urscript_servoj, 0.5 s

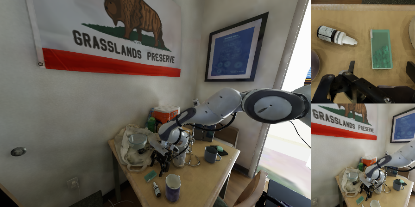R joints 12 50 3 -92 47 140 64, 656 258 24, -1 52 -85, 100 2 0, 88. Camera 259 574 591, 77 -60 -22, -61 -79 2
servoj([0.2113, 0.8712, 0.0464, -1.6094, 0.8119, 2.4367, 1.1244])
rq_move(0)

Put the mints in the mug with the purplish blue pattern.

servoj([0.2145, 0.8804, 0.0468, -1.6067, 0.8288, 2.4437, 1.1350])
